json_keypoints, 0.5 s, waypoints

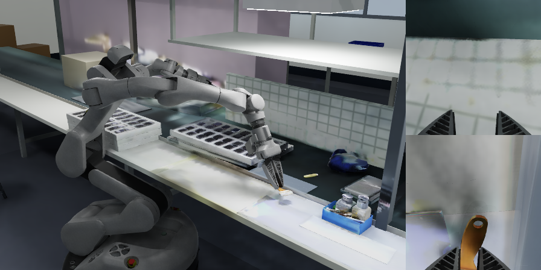R 738 -83 49, 43 -27 -86, 52 85 -1, 18. L 298 560 228, 67 58 -46, -72 67 -20, 43. Camera 974 -1606 810, -32 88 -34, 94 34 0
{"right": {"points": [686.2, -50.9, 152.0, 727.9, -99.5, 48.8, 747.6, -67.1, 48.5]}, "left": {"points": [217.6, 490.6, 283.0, 275.2, 581.5, 221.3, 320.5, 539.4, 233.8]}}

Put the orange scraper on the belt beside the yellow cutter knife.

{"right": {"points": [688.3, -54.3, 165.5, 732.7, -101.3, 63.1, 749.6, -73.4, 62.9]}, "left": {"points": [217.6, 490.4, 283.1, 275.2, 581.4, 221.4, 320.5, 539.2, 233.8]}}
